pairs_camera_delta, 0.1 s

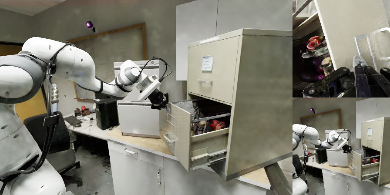R 124 69 732, 69 71 12, -72 66 22, 0. Camera 639, -5 -97 -24

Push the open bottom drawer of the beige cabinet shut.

position x=+23 y=-6 z=+5 rotation rx=+0.0 ry=-0.3 rz=-2.6 grip=+1
